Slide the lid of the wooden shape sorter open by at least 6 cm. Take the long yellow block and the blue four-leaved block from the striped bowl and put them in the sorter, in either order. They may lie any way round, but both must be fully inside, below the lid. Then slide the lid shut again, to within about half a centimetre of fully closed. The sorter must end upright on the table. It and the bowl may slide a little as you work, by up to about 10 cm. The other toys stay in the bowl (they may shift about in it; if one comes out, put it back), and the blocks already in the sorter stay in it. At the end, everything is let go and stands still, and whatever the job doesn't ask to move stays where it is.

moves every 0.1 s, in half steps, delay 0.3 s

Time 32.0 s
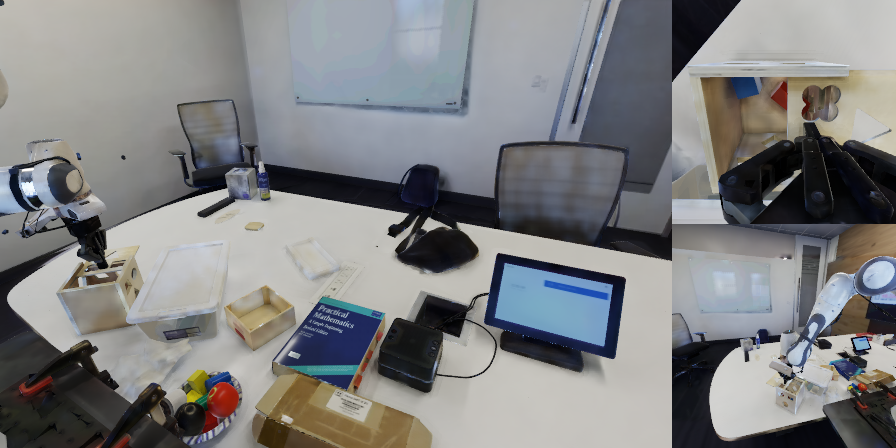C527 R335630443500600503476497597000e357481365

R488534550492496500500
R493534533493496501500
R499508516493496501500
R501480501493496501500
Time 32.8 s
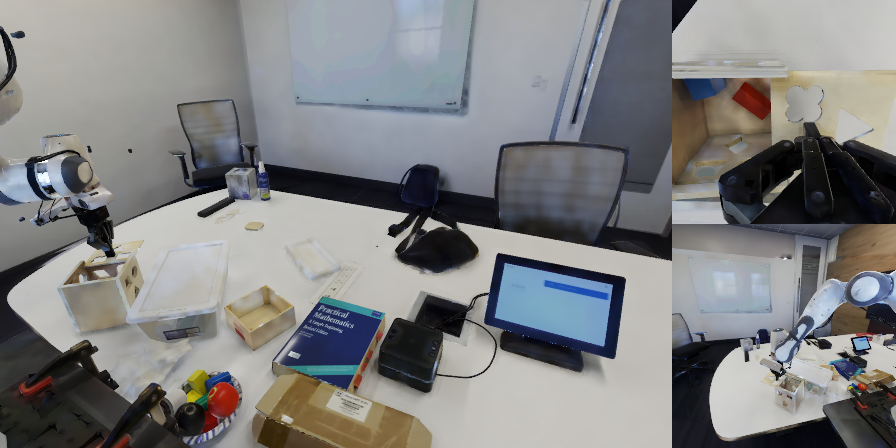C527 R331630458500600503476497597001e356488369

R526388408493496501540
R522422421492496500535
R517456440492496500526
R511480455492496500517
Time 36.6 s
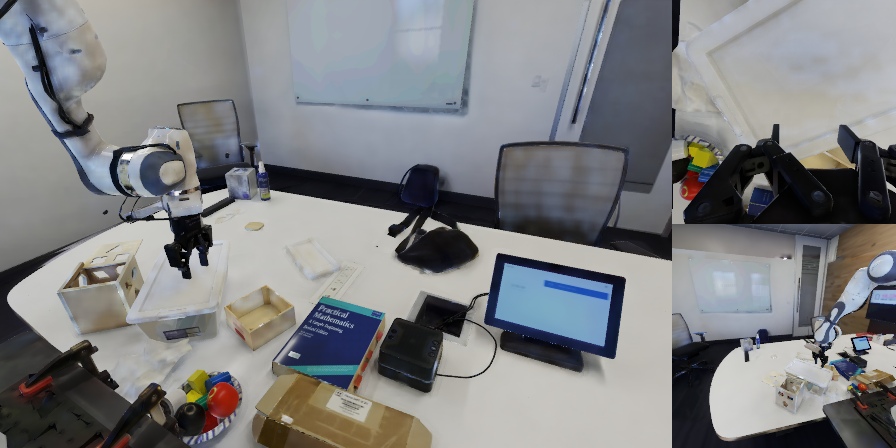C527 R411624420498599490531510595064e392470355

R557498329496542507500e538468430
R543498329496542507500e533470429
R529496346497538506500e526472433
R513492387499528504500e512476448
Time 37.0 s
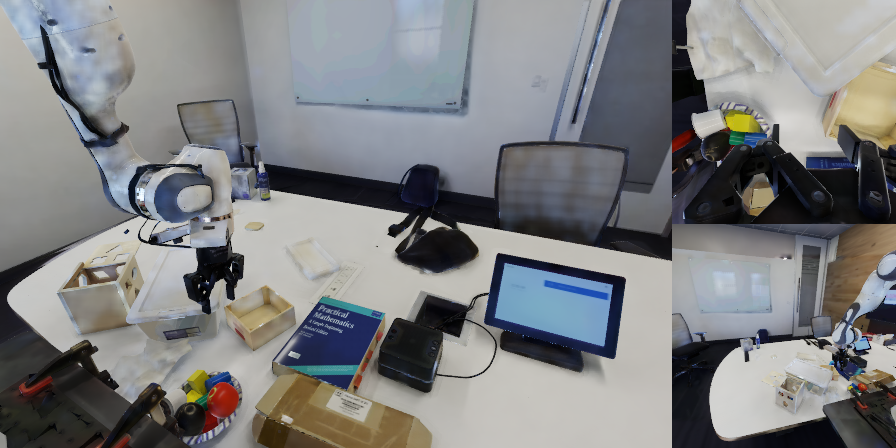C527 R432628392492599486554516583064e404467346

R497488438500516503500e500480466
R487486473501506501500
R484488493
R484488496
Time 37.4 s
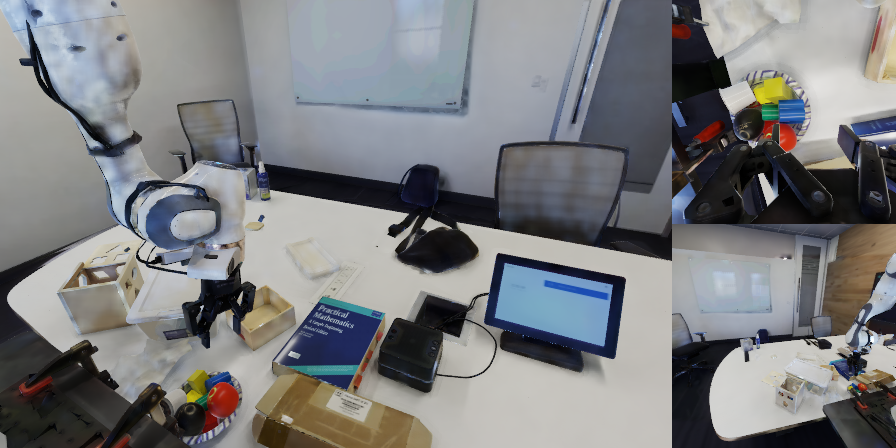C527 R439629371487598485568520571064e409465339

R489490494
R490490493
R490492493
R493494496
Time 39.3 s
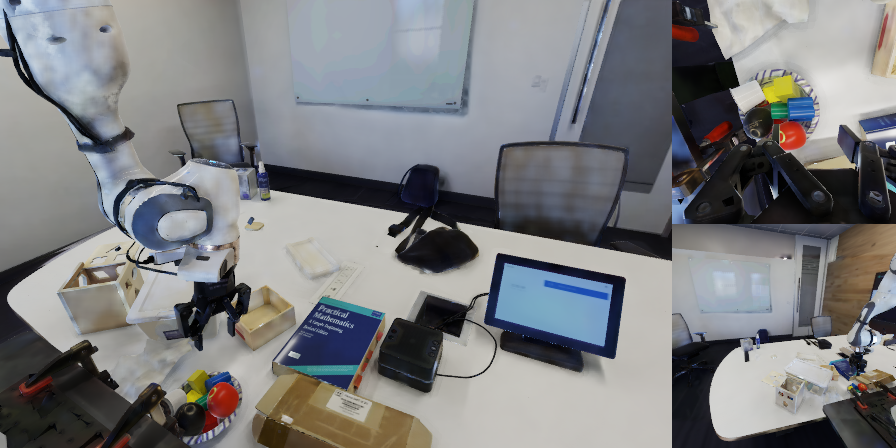C527 R437627368486598486569519570064e408463336

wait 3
R500532497
R501562493
R503574491
R500586489
R499586490
R497578494
R499560499
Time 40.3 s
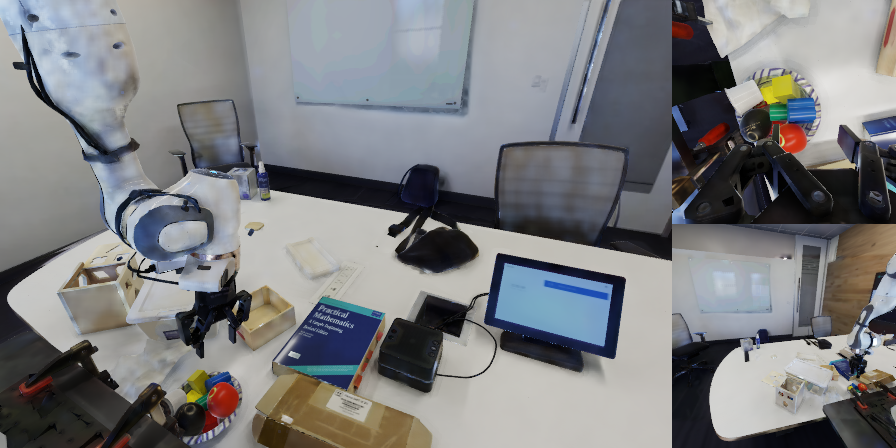C527 R437632367486598486569519570064e411466339

R500550500
R500540500
R499534501
R497532500
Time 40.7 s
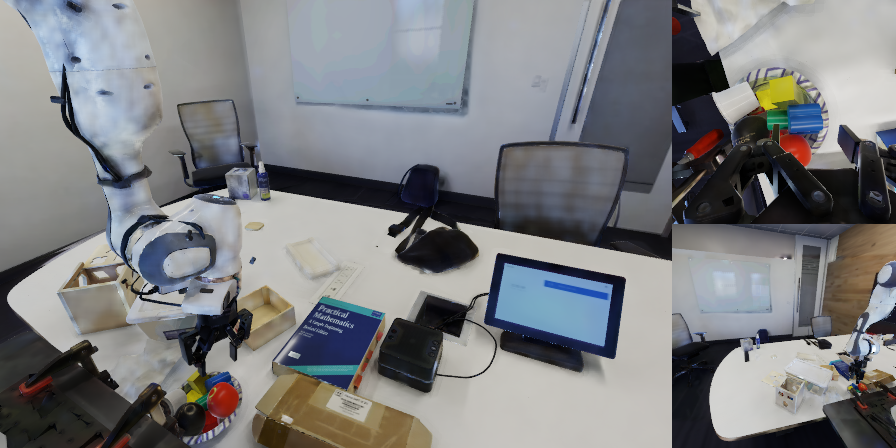C527 R436642366486598486569520570064e416473345

R499526501
R497524500
R496524499
R493524496
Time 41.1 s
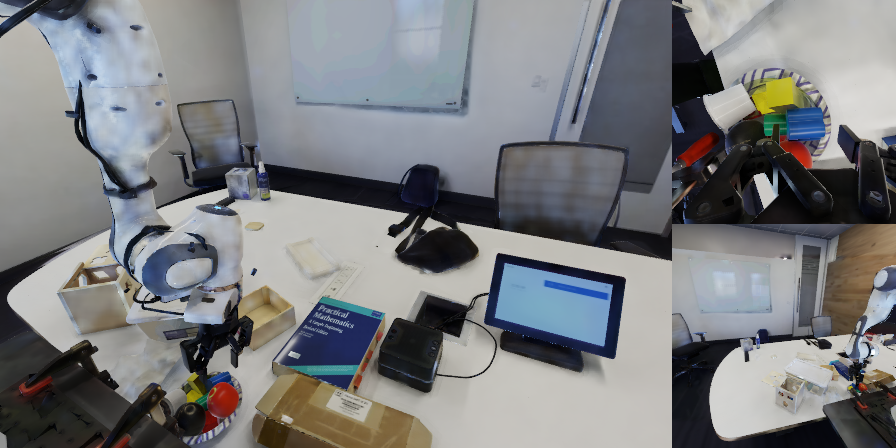C527 R436647365486598486569520570064e419477348

R494518497
R496514499
R499508501
R500506503
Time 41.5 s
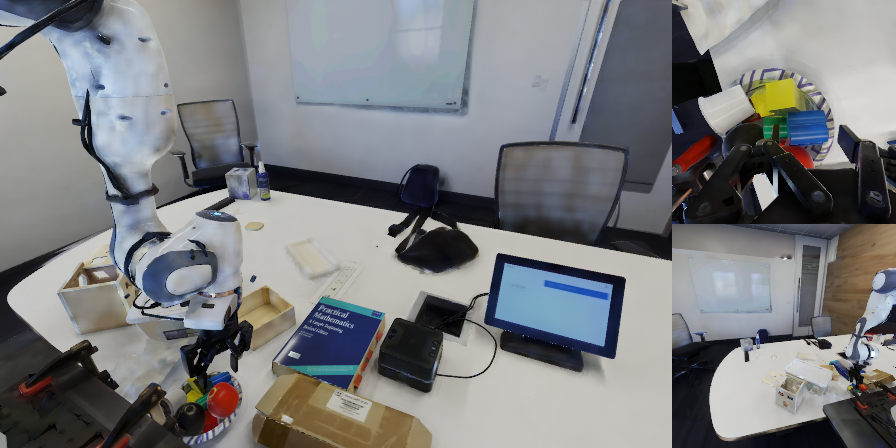C527 R436649365486598486569520570064e420479349

R500504503
R499504501
R499504501
R499504501
hold
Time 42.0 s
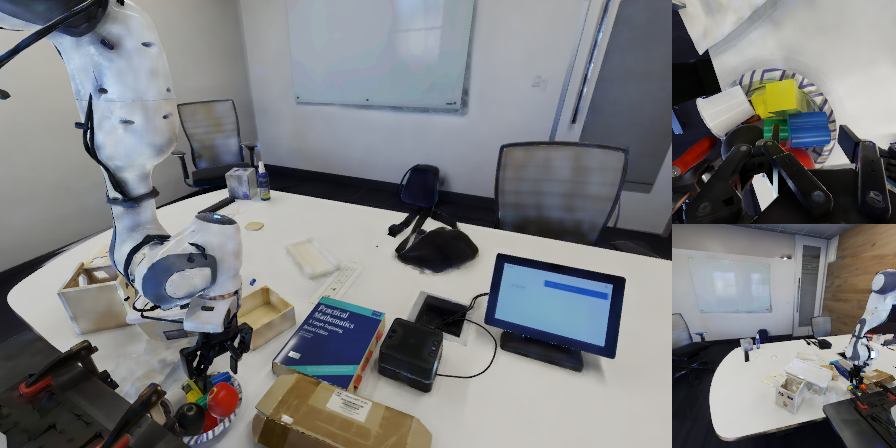C527 R435650365486598486569520570064e420480350

hold
hold
R497500503
R497498503
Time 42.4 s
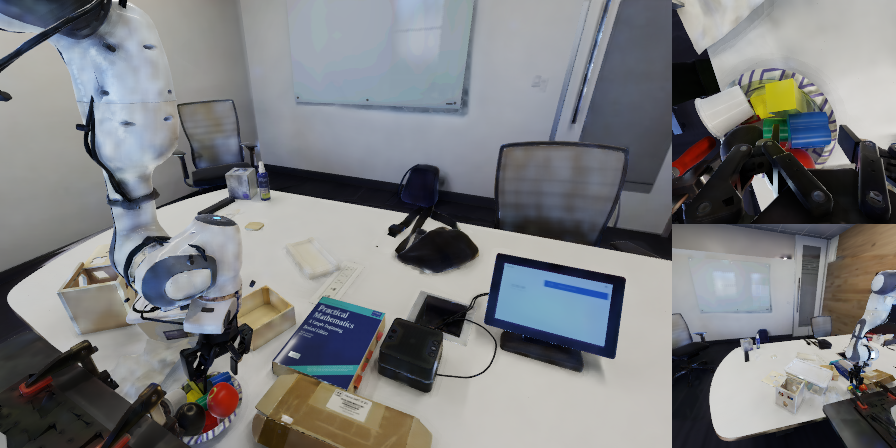C527 R436651364487598486569520570064e420480350

R497498503
hold
hold
hold
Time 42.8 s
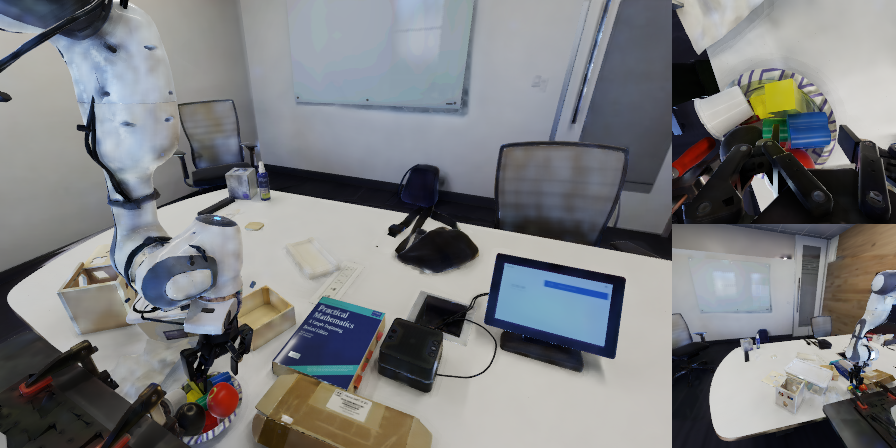C527 R436651365486598486569520570064e421480350

hold
R499498499500500500460
R499498499500500500460
R499498499500500500460
R499498499500500500460
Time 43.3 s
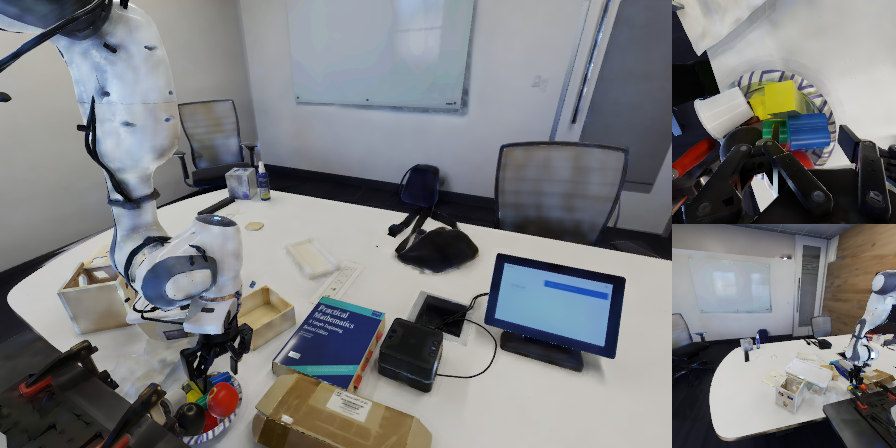C527 R435651365486598486569520570062e421480350

R499498499500500500460
R499498499500500500460
R499498499500500500460
hold
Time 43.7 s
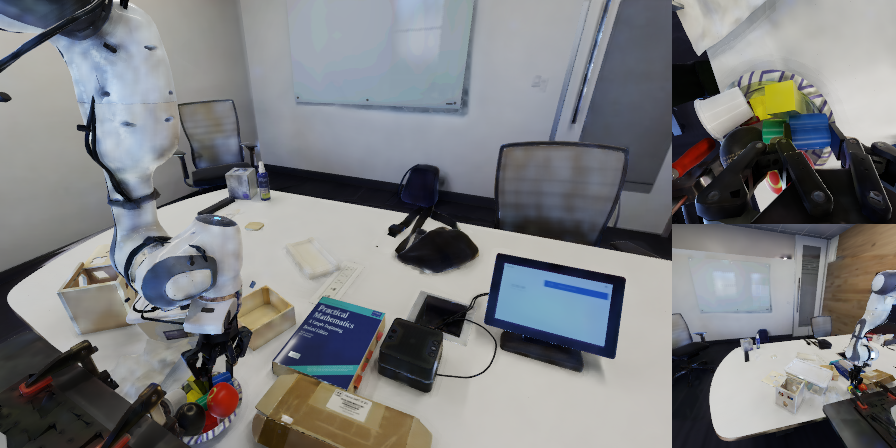C527 R435651365486598486569520570042e421480350

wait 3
R501478501
R506458506
R509412511
R510372515
R496340518504500496490
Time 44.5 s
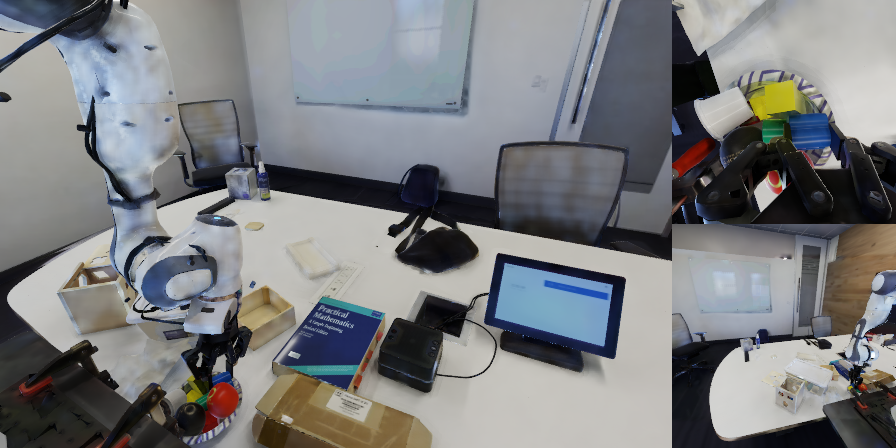C527 R436651365486598486569519570042e420479349

R482324519511500489490
R459320513518500481490
R455368500514502486490
R446372500517504483490
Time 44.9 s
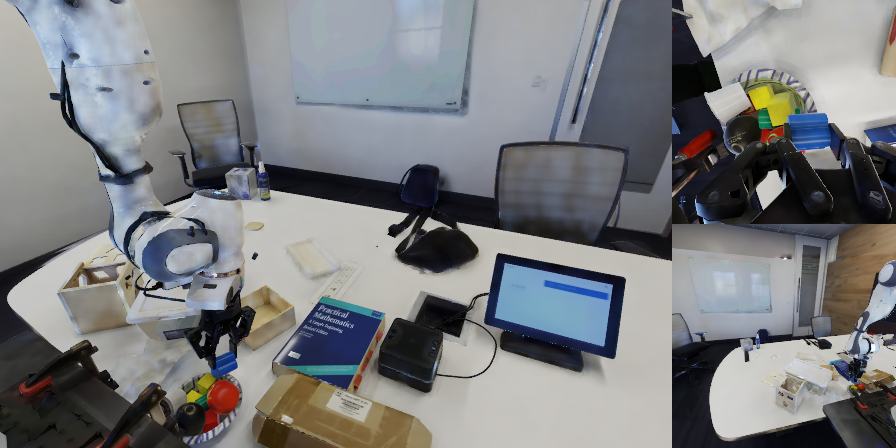C527 R439637369488599489569516570042e414470342

R453396502513504487490
R462410504507504490490
R473436502504502493490
R482460499
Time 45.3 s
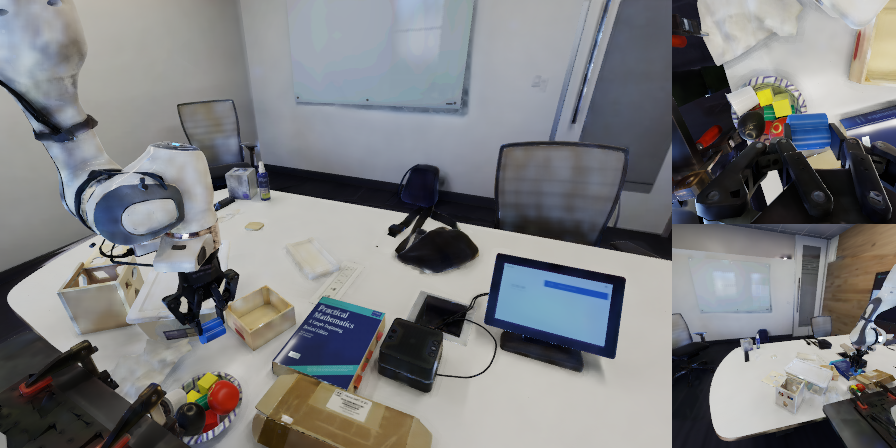C527 R434618371496600498569504572042e400456329

R487478496
R491490494
R493494496
R493494499
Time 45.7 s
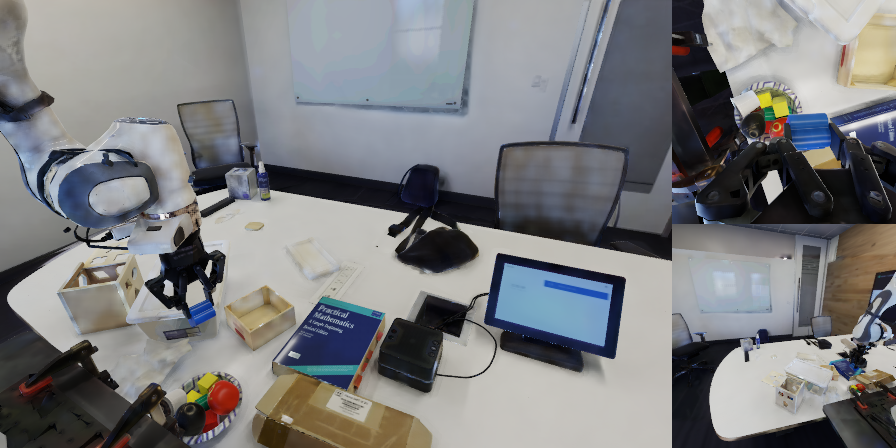C527 R431609373500600502570498572042e392451320

R496492499
R497492500
R501494501
R503496500
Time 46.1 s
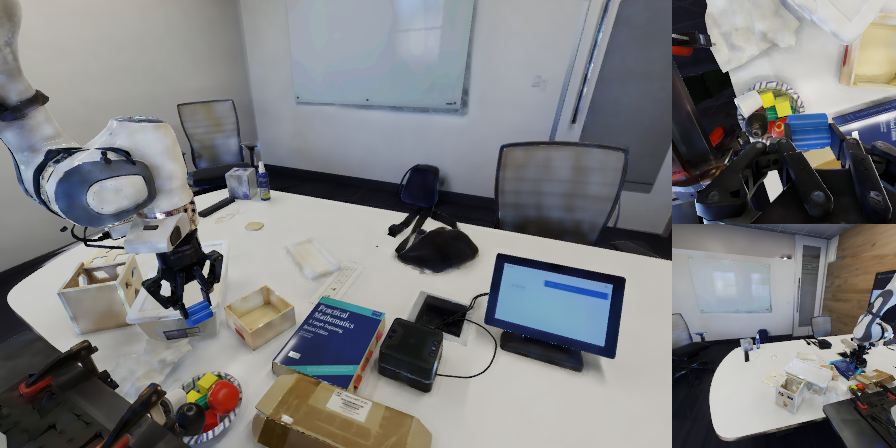C527 R430609372500600501570499572042e391451320

hold
hold
hold
hold
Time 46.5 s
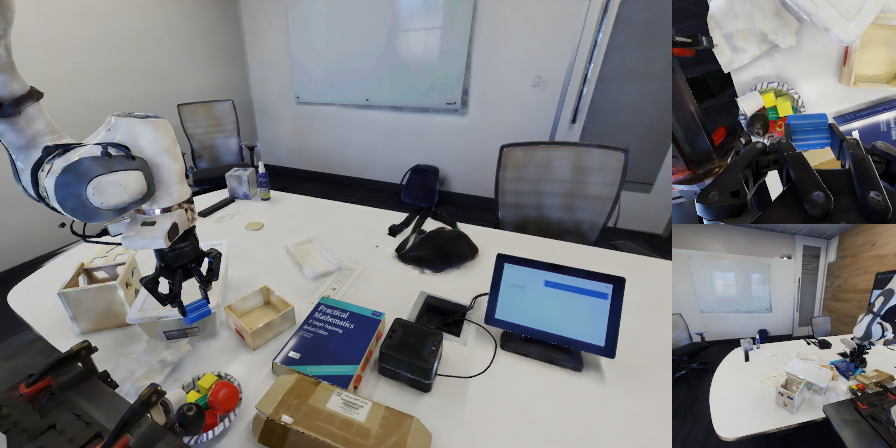C527 R430608372500600500570500571042e390450319

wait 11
R499502510e503502508
R488502538499498501490e504506521
R468502581496494501490e506512542
R440504629493492501490e503518568
R406506672490490501490e498528593
R368510702487488499490e485538615
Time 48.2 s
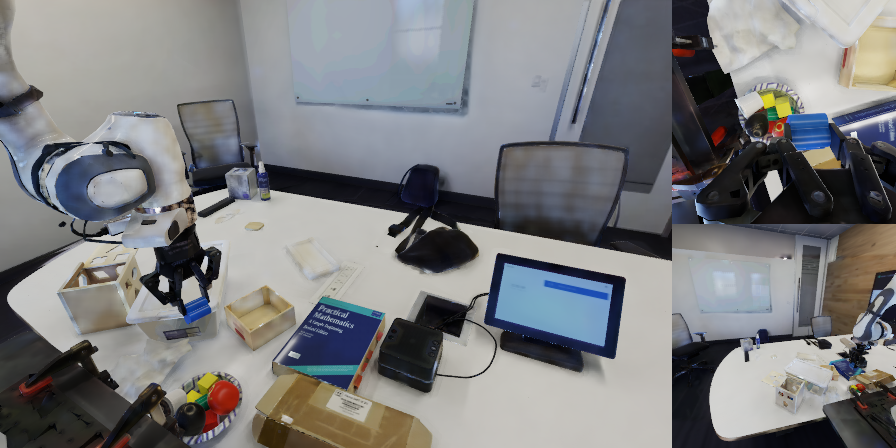C527 R429608374500600500569500572042e389451320

R329516713484488496490e467548630
R368518656489492497490e474540603
R341522650489492494490e457548606
R314522640489490492490e437554604
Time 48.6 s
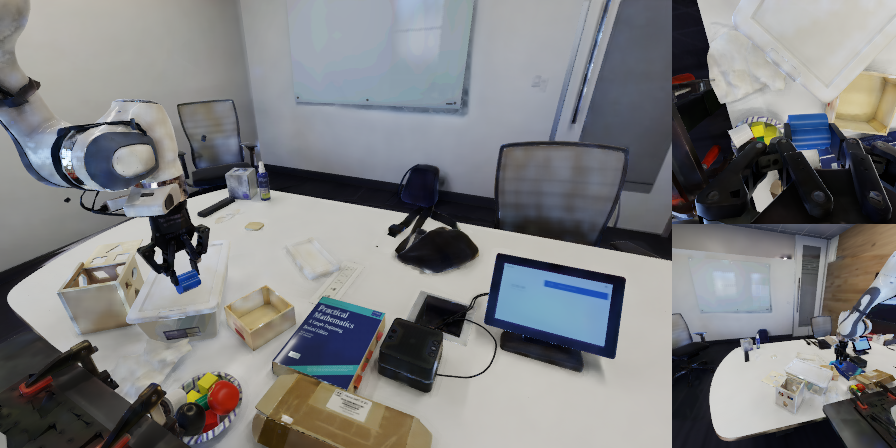C527 R415606397500600496564502577042e387453328

R266520640490490487490e413560602
R314516606493492490490e428550578
R301518588494492489490e418554571
R310520568496494487490e417554561
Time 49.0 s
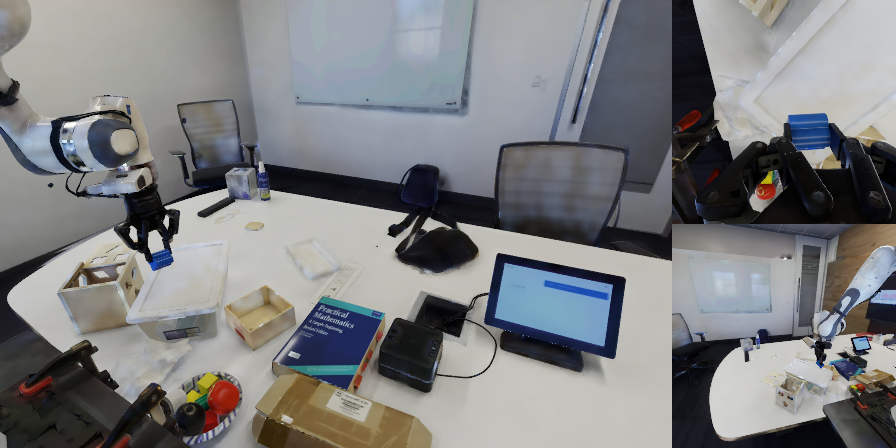C527 R388607419504600491559505581042e380458342

R304516556497494486490e411556553
R315516542499496487490e415552543
R362514529499498490490e435542532
R425512522e463530523
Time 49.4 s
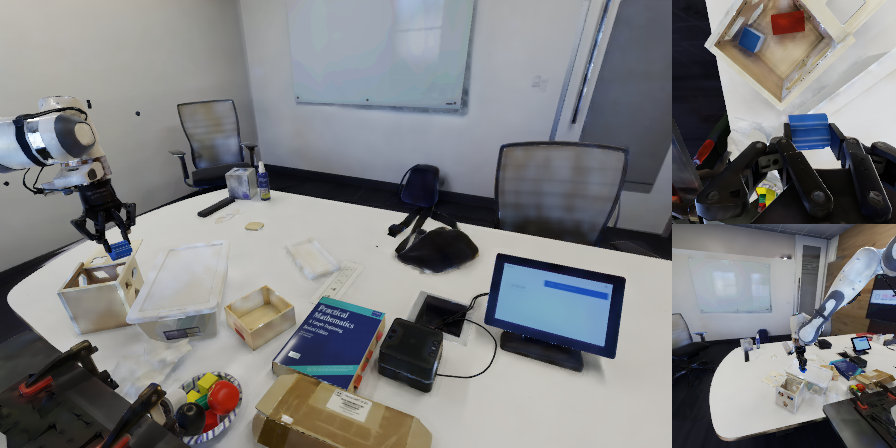C527 R357608431510599489554503584042e367464350

R476510519
R503506517
R507504513
R503502508
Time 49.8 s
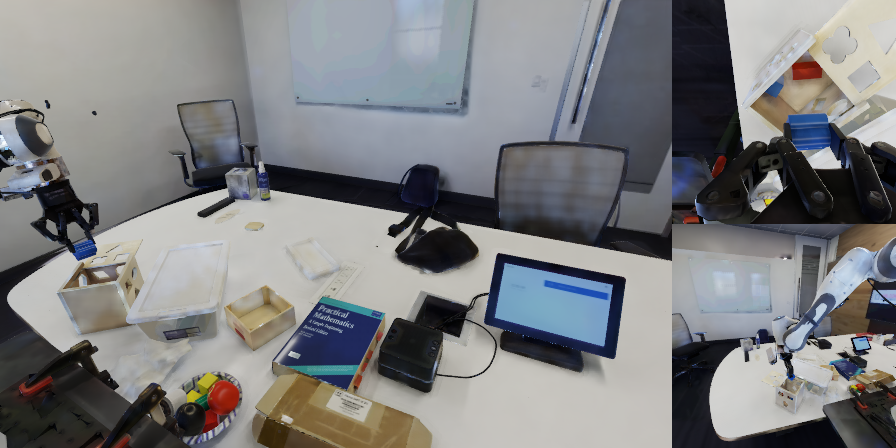C527 R335609433516598489552501585042e357469354

R497502506
R496502504
R494504503
R494502500
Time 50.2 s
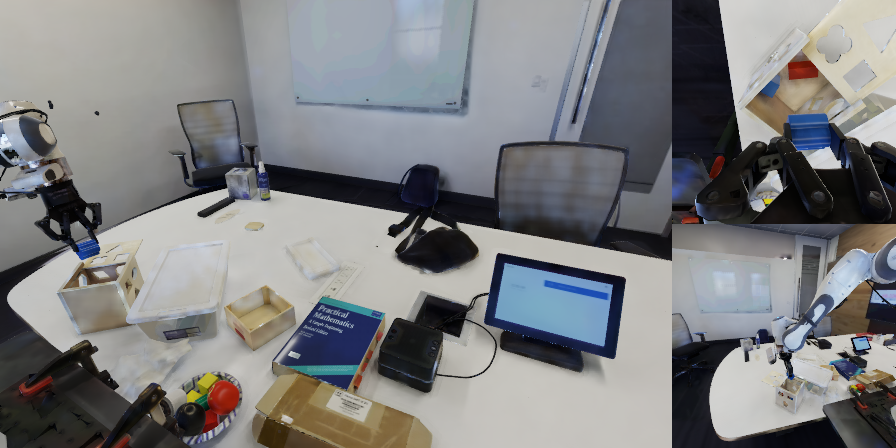C527 R336609435516598489553501585042e357470355

R496502499
R496500499
hold
hold
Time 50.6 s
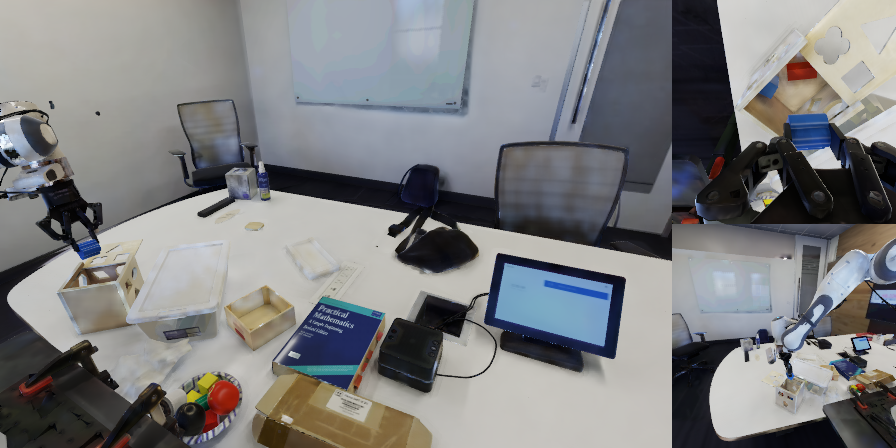C527 R336610435516598489553501585042e357471355

hold
hold
hold
R504528496
